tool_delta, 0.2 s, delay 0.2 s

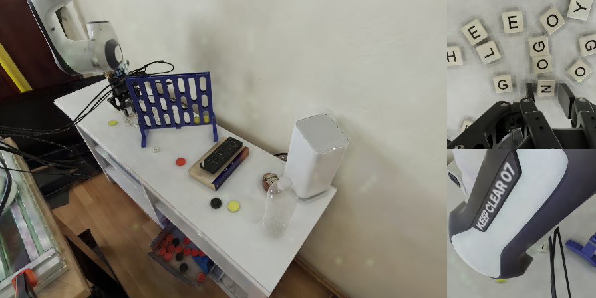R -411 554 806, -1 100 -1, -65 -2 -76, 34. Camera 569, -2 70 72, 100 3 0

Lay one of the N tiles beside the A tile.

R501497501501500500499
